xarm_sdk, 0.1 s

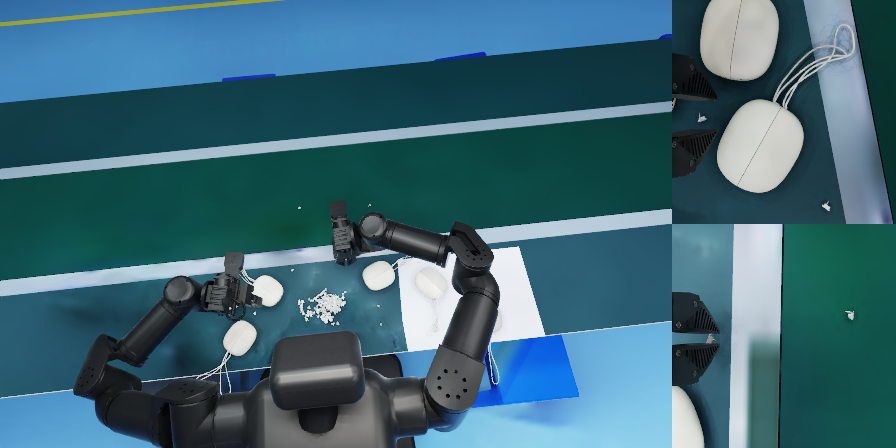R 415 -97 41, 0 0 -100, 1 -100 0, 9. L 307 215 63, 3 -2 -100, -18 -98 1, 28. Camera 51 -48 1270, 37 -2 -93, -11 -99 -2
right.set_servo_cartesian([414.8, -97.2, 41.3, 180.0, 0.1, 0.8])
right.set_gripper_position(73)
left.set_servo_cartesian([306.8, 214.7, 62.6, 179.4, -1.8, -10.6])
left.set_gripper_position(224)

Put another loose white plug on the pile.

right.set_servo_cartesian([415.4, -97.5, 42.2, 180.1, 0.1, 0.8])
right.set_gripper_position(0)
left.set_servo_cartesian([298.7, 214.5, 55.4, 179.6, -0.2, -10.5])
left.set_gripper_position(218)
